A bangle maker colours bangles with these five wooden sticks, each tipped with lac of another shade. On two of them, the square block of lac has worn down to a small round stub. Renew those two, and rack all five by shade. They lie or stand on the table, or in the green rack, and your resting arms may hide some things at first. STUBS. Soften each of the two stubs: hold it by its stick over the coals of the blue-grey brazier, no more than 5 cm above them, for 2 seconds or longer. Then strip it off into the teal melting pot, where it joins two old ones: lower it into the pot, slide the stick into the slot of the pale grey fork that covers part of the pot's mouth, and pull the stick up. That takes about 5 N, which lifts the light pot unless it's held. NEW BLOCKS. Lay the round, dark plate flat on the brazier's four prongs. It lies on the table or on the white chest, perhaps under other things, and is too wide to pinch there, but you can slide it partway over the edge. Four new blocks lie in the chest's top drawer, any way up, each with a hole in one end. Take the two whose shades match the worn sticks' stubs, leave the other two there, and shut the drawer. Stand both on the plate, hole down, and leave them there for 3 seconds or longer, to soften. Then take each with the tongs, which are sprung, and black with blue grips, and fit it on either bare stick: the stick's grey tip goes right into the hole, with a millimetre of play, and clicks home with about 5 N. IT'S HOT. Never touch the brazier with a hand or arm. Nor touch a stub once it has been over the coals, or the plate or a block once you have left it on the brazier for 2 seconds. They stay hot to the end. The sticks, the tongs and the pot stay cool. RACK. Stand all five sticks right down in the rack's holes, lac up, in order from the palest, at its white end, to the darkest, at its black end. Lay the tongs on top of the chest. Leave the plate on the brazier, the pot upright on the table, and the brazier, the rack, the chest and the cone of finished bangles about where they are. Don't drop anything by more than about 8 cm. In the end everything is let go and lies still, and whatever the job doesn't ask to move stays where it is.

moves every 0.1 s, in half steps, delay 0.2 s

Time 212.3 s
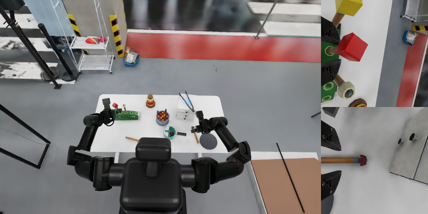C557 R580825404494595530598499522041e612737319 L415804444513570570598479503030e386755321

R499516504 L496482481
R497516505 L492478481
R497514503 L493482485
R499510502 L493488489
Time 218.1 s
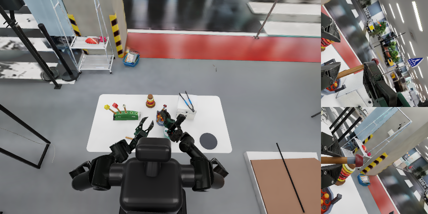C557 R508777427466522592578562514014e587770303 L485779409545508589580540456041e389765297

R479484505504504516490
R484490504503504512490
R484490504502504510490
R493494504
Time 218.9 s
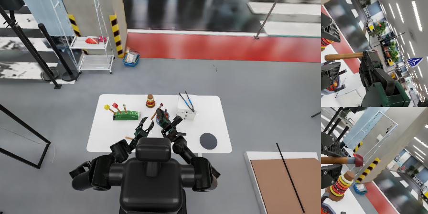C557 R500773428468514594567573512014e577775302 L485779409545508589580540456041e389765297

R495494503
hold
hold
hold
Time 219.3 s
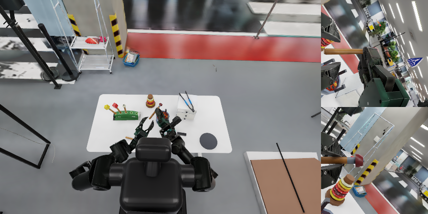C557 R498772428469512594564576512014e574777301 L485779409545508589580540456041e389765297

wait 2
L505504513
L511506528
L512506536
L512504534
L511504528500498502500
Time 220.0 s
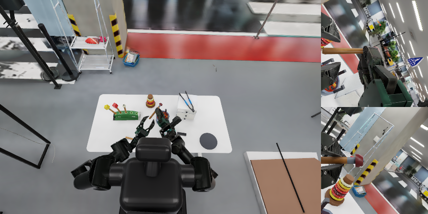C557 R498772428469512594564576512014e574777301 L487779412545508589580540456041e391767299

L506504517
L505502513
L505502513
L506500515
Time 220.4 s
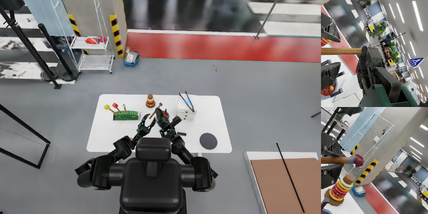C557 R499772428469512594564576512014e574777301 L489780417544508589580541456041e395769302

L505502513
L505502513
L505502513
L505502511
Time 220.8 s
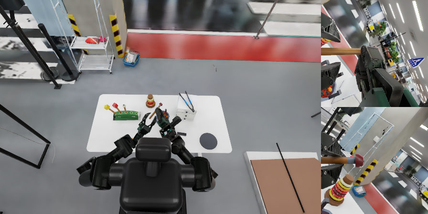C557 R499772428469512594564576512014e574777301 L490780420544508589580541456041e397770304

L501502506500500500460
L500502502500500500460
L500500500500500500468
L500500500500500500487
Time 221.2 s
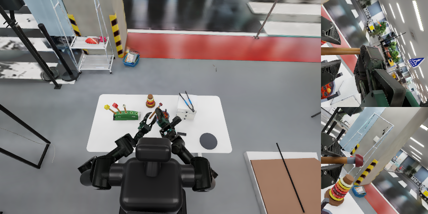C557 R499772428469512594564576512014e574777301 L491781421544508589580541456023e398770305

L500500500500500500487
L500500500500500500487
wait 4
R500500500500500500529
R500500500500500500529
R500500500500500500524
R500500500500500500510
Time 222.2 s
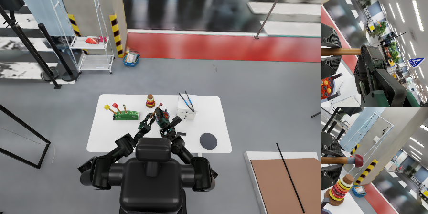C557 R499772428469512594564576512025e574777301 L491781421544508589580541456014e398770305

hold
hold
hold
hold
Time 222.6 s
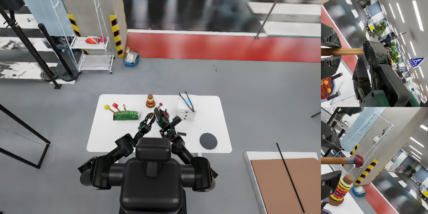C557 R499772428469512594564576512041e574776301 L491781421544508589580541456014e398770305

R506498482 L496498491
R512496462 L492498483
R518500446 L489498478
R519500442 L488498476
R523512456504490491500 L492498483504506509490
R526526471510482483500 L497500495511510520490
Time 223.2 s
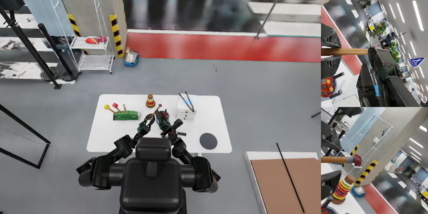C557 R501770421469511594564576512042e578775296 L489781418544509589580541456014e395769304

R537540481511478477500 L497500505515514527490
R539548483511476477500 L500504508515516529490
R546550485511474475500 L499504515517514531490
R548554487511474475500 L502504516517514531490
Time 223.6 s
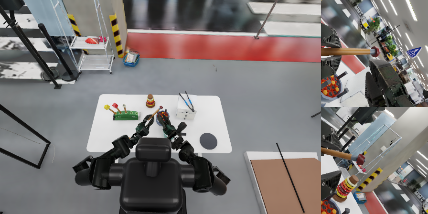C557 R505774415456507590569567528042e591769292 L488781417550509586569556454014e391765305

R553550488511474475500 L502504518515516531490
R553552488508474473500 L501502520516516533490
R553550488508474473500 L501502520516514533490
R555546487509474475500e532464505 L503502520515514531490
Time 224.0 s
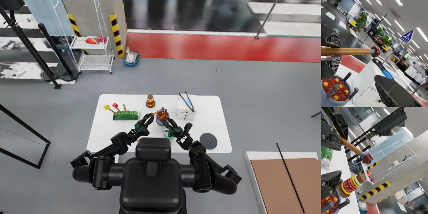C557 R513782411440508579570552548042e603759292 L489782420557511581549575455014e387761311

R557544489509474475500 L503502522515514531490
R559544488507476476500 L501502522516514533490
R559542488507474476500 L503500522516514533490
R558540487507474476500 L503500522516512533490
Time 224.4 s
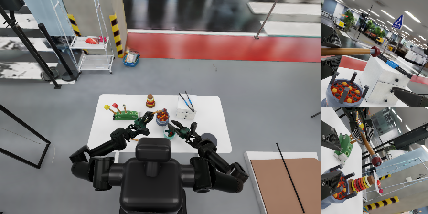C557 R523791408426514566566537566042e610751294 L490782424562516577525589461014e386756318

R561540488506474474500 L503500522514512534490
R558536487506474474500 L504500519513512532490
R559534488507474476500 L503498520515512531490
R558532485507474476500 L504502519514514534490
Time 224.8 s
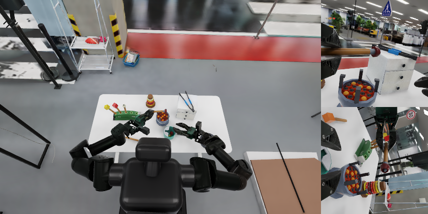C557 R533799404417525550555522580042e613746297 L491783429564524573498595470014e386752324

R557532487504476474500 L504500519514512534490
R555530487504474474500 L503498522516512533490
R551528488505474476500 L508500517515514531490
R549528491505474476500 L504502519516512533490
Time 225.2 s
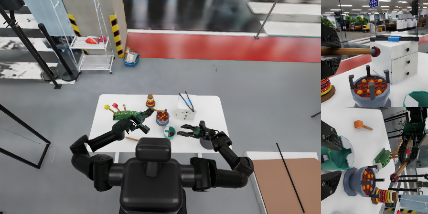C557 R544805399414538534540510591042e614743301 L491783432564533570472594481014e386749330

R539526491503476477500 L506504517514510534490
R532522495503478479500 L507506515514510534490
R518516496503484485500 L507508513513512530490
R510510500502490489500 L505512511511510528490
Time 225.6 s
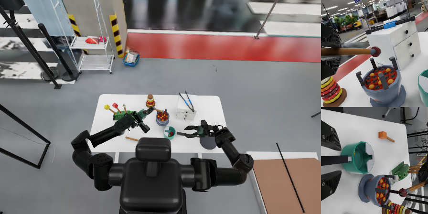C557 R552811396417552518522502597042e614742306 L492784436560541569449586494014e388745335

R504506499501494496500 L500520508506504517490
L504522501
R502504500 L501526498
L501522498
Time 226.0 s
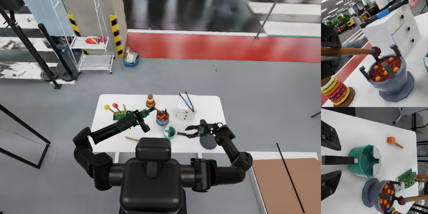C557 R554813395419557513515499599042e613742308 L493787438557545568436577503014e389743339

L500518498
L500518500
L500518500
L501518498
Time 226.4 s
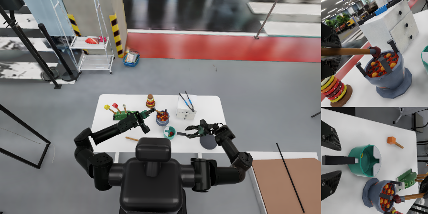C557 R554813395419557513516500599042e613743308 L493791438557545568436577503014e390745338

L500514498
L500508498
hold
hold
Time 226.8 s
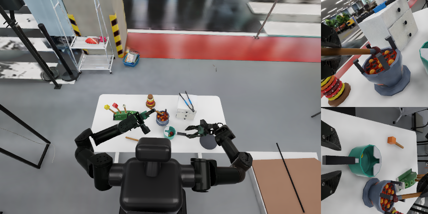C557 R554813395419557513516500599042e613743308 L493793437557546568436577503014e391745338

hold
R488510501
R474518504
R466524506
R469520507
R477516507
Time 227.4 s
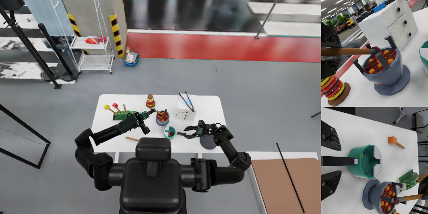C557 R551816395419557513515500599042e612744309 L493793437557546568436577503014e391746338

R481512506
R483510508
R485510506
R493504504
